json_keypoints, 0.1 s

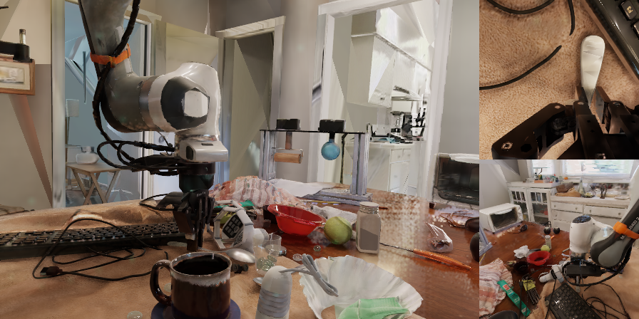R 539 127 21, 0 -1 -100, 88 47 0, 12. Camera 173 -394 249, 67 73 -9, 74 -67 4
{"arm": {"points": [539.0, 127.6, 140.9, 525.2, 119.4, 21.0, 553.1, 134.3, 20.9]}}

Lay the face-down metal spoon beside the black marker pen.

{"arm": {"points": [536.8, 126.6, 140.9, 528.0, 121.5, 20.9, 545.7, 130.8, 20.9]}}
